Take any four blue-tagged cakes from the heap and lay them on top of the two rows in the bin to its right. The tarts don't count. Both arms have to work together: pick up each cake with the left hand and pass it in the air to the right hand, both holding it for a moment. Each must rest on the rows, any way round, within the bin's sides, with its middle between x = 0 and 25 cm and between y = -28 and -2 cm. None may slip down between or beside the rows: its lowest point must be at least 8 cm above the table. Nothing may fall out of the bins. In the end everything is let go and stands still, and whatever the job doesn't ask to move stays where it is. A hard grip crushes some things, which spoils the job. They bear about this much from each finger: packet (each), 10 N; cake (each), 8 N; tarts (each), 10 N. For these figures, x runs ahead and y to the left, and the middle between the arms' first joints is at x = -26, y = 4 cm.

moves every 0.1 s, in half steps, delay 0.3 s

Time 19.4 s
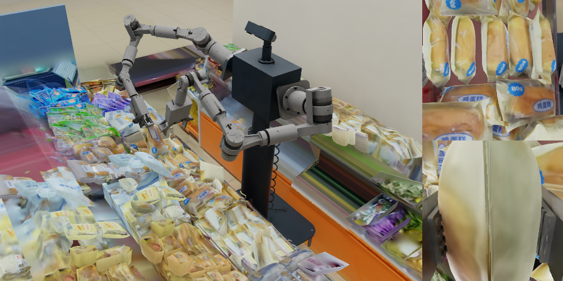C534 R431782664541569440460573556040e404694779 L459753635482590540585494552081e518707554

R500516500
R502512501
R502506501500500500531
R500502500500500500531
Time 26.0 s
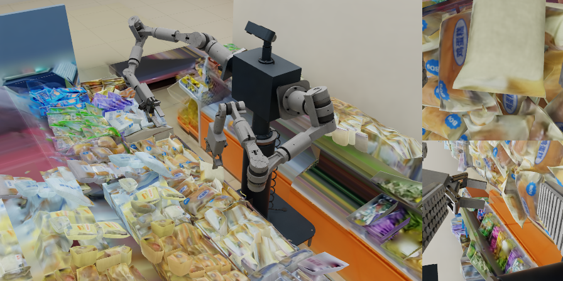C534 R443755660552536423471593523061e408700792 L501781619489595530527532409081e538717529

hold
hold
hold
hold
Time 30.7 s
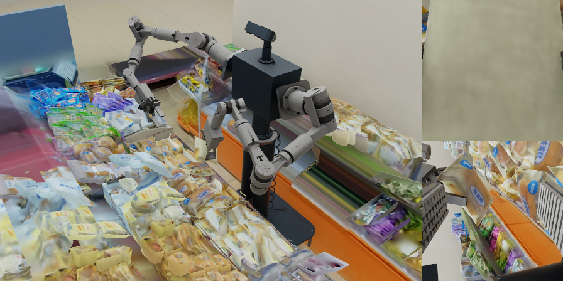C534 R443755660552536423471593523061e408700792 L493768621482588543523546414072e542721527

L476498525520470485500e499520509
L470496530524464482500e499526512
L464496532526460479500e498530513
L462496532528456476500e499530516
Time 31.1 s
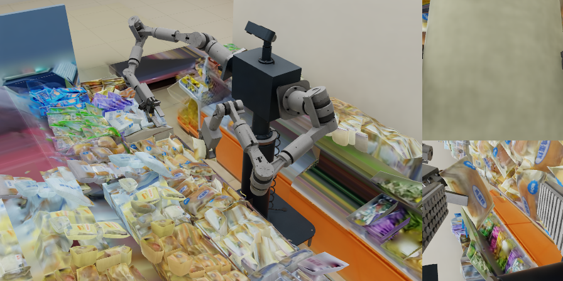C534 R443755660552536423471593523061e408700792 L489768625481585549541552425072e542724528

L459498533531452472500e499532516
L457498532533452469500e501536517
L454498529534452467500e501536520
L452500525535452466500e501536520
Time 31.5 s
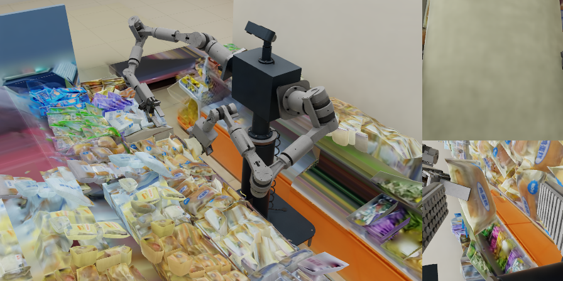C534 R443755660552536423471593523061e408700792 L481767632478578559571554456072e542731531

L453502524533452465500e503536521
L453502519533454465500e503536521
L454502518532458466500e506534521
L458506513532460466500e507532519
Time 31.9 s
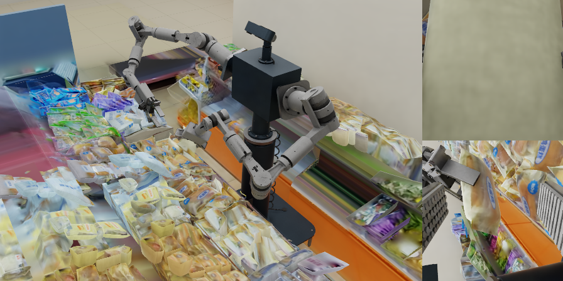C534 R443755660552536423471593523061e408700792 L470767638472568568593538499072e542738535

L462506510530464470500e508530517
L467508507526468472500e506526516
L471506504521472476500e504522515
L476506503518478481500e504518512
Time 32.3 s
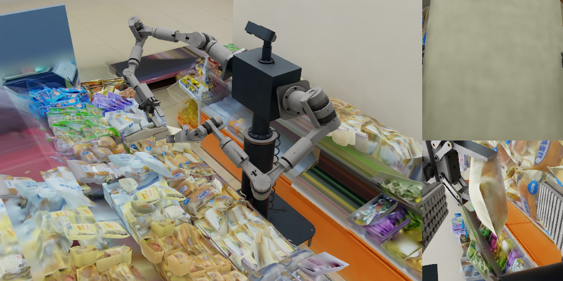C534 R443755660552536423471593523061e408700792 L461768641467559573593511534072e543744539

L483504503514484486500e504512508
L492502502508492491500e502506504
Le501502503
hold
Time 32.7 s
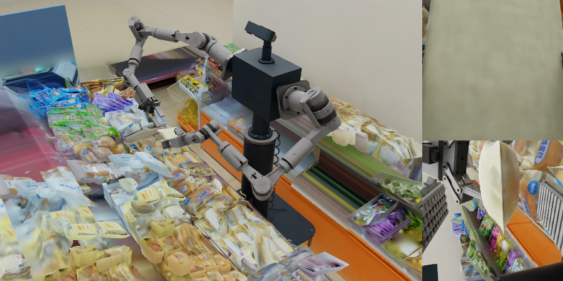C534 R443755660552536423471593523061e408700792 L456769641462554575586491550072e544748541

hold
hold
hold
R506508487e497514491
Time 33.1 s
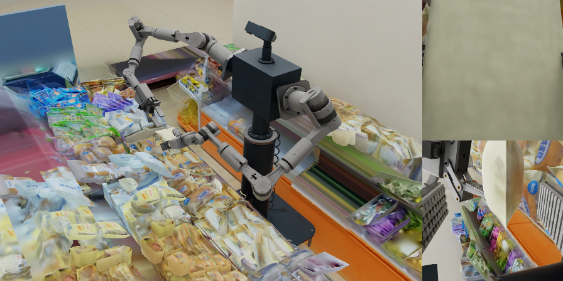C534 R443755660552536423471593523061e408702790 L455769641462554575585489551072e544749541

R521528458498502499500e490544469
R543548428497500498500e484572441
R566554412495498497500e484584420
R571542415495498497500e490574418
R557526444e496548442
R527508477e499520473
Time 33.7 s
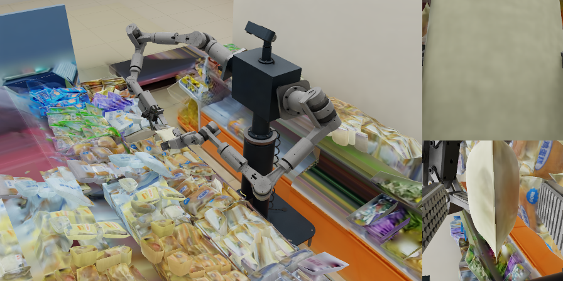C534 R450764647552534422472593522061e406711783 L455769641462554575585489551072e544749541

R506500494
hold
hold
hold
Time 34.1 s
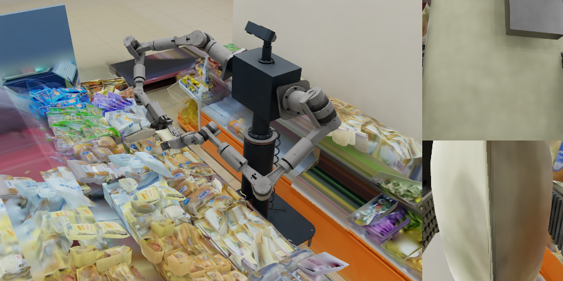C534 R458767640553533422472594520061e405719774 L455769641462554575585489551072e544749541

R500500500500498500479
R500500500500498500479
R498500499500500500484
hold
hold
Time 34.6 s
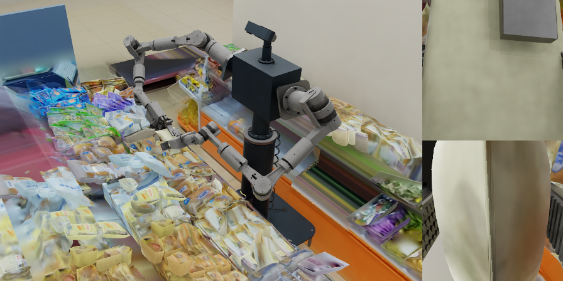C534 R457767640553533422472594521039e405719774 L455769641462554575585489551072e544749541

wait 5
L498500499500500500508
L500500500500500500508
L500500500500500500507
hold
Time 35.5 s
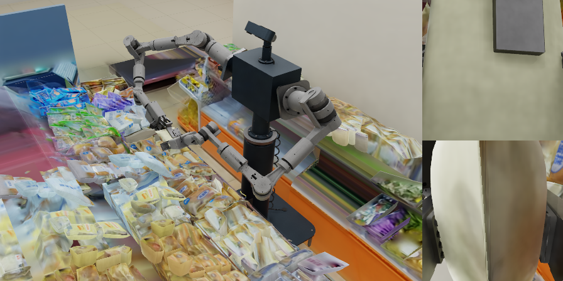C534 R457767640553533422472594521040e405719774 L455769641462554575585489551073e544749541

hold
hold
hold
L507482486
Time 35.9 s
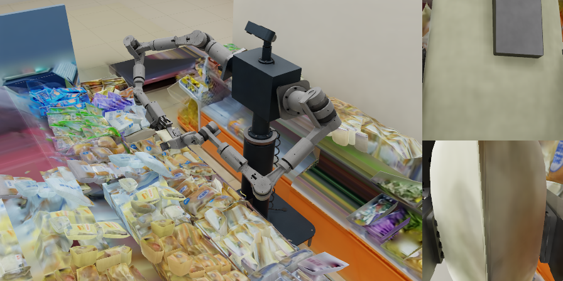C534 R457768640554533422472594521040e405719774 L455769641462554575585489551078e545748540

L513464473
L525450449
L534440431
L520464453
L503488485
hold
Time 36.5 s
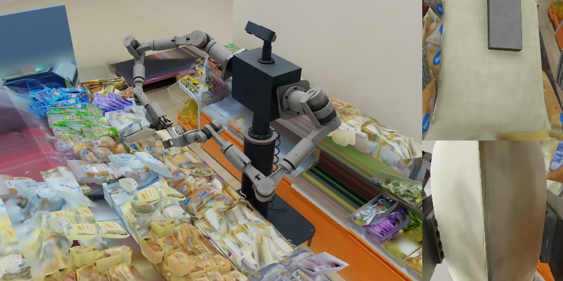C534 R458768640554533422472594521040e405719774 L461760632463554576586489550078e547745536

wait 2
R497512505506502502500
R492522509512504503500
R491524511515502503500
R494520508512502503500
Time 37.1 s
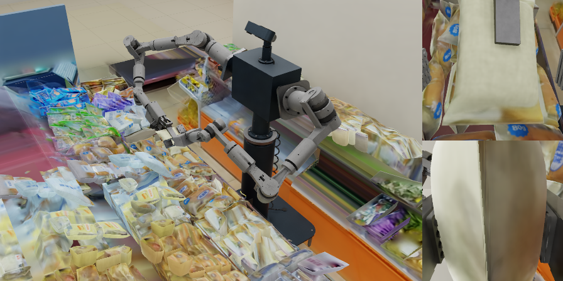C534 R457768640553534423472593522040e404717773 L461757630461553575585490551078e549744533

R495520504512502503500e497494493
R495524504515502503500e497492491
R493524503514502504500
R495520504512502503500
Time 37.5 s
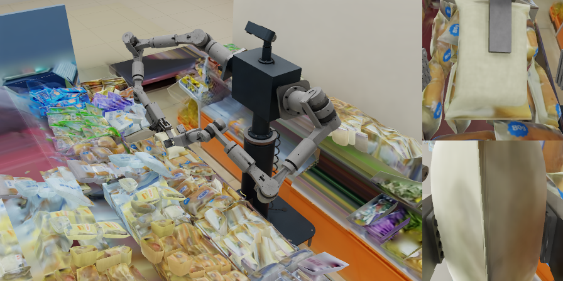C534 R456774643551544426471590533040e403712771 L461757630461553575585490551078e549744533

R496520499514504504500
R497526501518504505500
R498518499515502503500
R499514497506500502500
